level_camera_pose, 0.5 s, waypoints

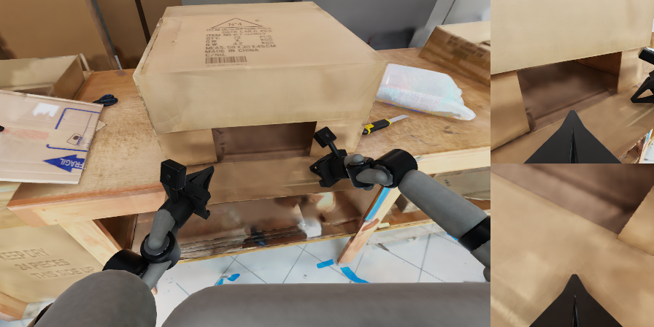R 193 518 486, -44 67 60, 80 -1 60, 0. L -82 396 366, 50 -6 86, 86 0 -50, 0. Base. Camera 541, -1 71 70, 100 1 0
R548630371456567560580499560000 L480599341550494586586500450000 B500500500

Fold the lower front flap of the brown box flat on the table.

R548631371455567559579500561000 L484601342548492587588500452000 B500500499
